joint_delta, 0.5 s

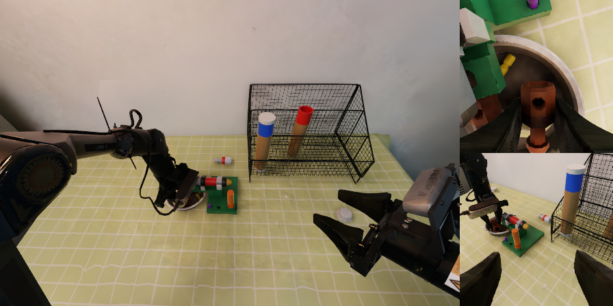R joints 36 28 -17 -5 12 6, 181 -148 239, 72 59 -36, 62 -78 -4, 69. L joints -14 113 -68 -17 52 106, 327 182 29, -7 -16 -98, -95 31 1, 27. Camera 20 22 548, 69 2 -73, 1 -100 -2

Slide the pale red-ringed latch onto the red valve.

R500500500500500500501 L511470468519560484515
